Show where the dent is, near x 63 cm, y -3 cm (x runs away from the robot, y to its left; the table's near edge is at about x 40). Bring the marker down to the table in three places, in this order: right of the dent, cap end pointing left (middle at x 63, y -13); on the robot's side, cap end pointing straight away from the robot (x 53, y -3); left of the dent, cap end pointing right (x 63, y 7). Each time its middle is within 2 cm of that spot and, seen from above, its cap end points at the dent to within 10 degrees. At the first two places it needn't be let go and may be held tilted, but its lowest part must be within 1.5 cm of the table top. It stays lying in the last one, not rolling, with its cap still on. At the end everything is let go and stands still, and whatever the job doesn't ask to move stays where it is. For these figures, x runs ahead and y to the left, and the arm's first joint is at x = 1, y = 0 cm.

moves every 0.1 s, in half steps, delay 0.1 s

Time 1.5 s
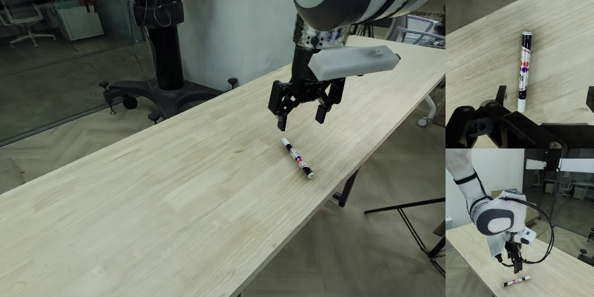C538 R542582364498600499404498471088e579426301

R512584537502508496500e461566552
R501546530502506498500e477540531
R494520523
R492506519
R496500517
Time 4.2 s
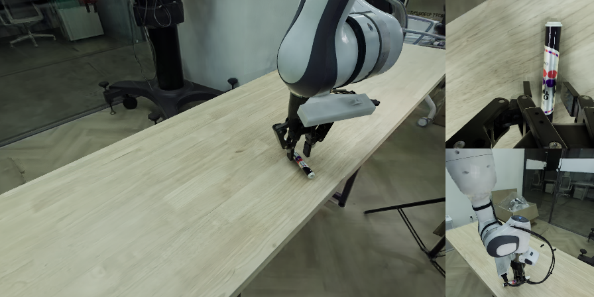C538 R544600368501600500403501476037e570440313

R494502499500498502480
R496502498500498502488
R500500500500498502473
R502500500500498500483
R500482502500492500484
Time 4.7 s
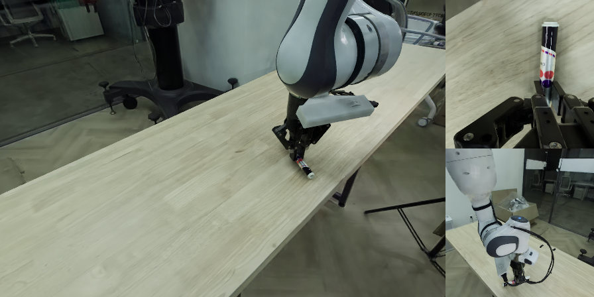C538 R543600368500600500403500475015e571440313

R498464504500486500485
R495452509500472500485
R491442513500458500485
R490444517498450498490
R490450519496446496490
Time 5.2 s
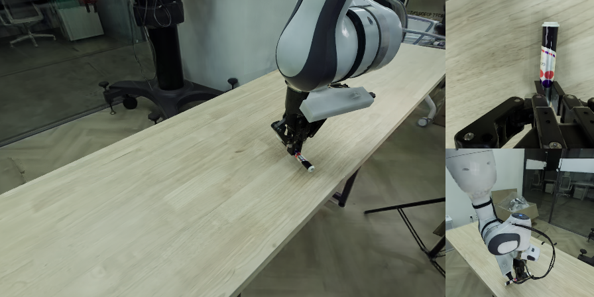C538 R541595372498600502410499456014e573439313

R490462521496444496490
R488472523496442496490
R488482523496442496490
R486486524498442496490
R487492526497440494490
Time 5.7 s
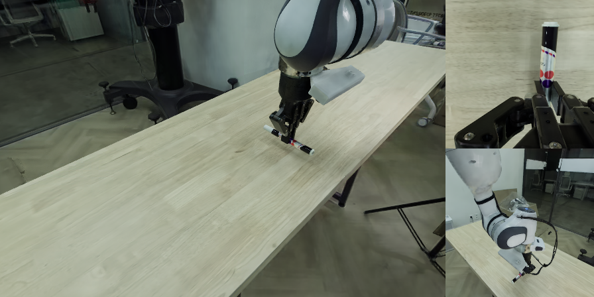C538 R537591377498600501432499427004e576438315

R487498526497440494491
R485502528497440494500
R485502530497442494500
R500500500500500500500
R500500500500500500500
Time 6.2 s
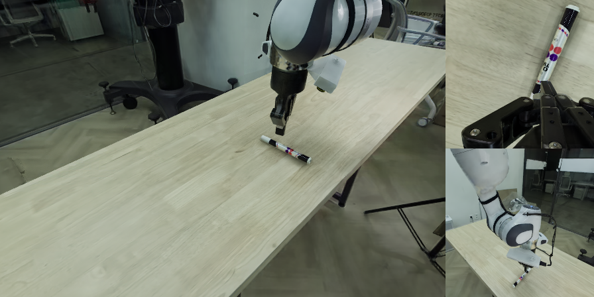C538 R535591382497600501453500412000e578440317

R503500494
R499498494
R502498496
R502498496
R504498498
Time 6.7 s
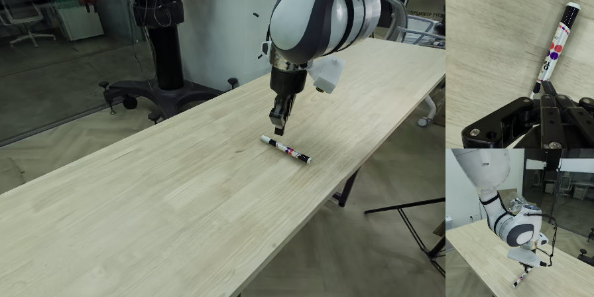C538 R534591381497600501452499412000e578440317

R504498498
R507500491500510498540
R512500485500520496540
R516502478500528496540
R518502478500532496540
R518500478500530496540
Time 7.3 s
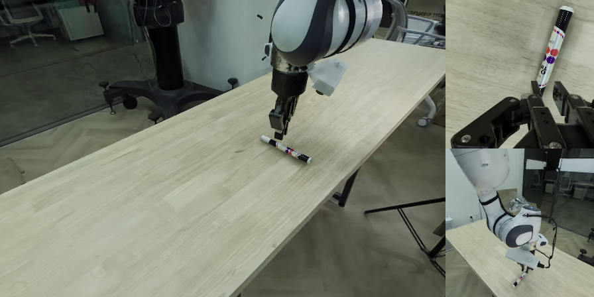C538 R536593380498600500445499417032e578440317

R514496480500528496540
R514496482500528496540
R514496482502532496537
R512494485502526496527
R509492487502518496517
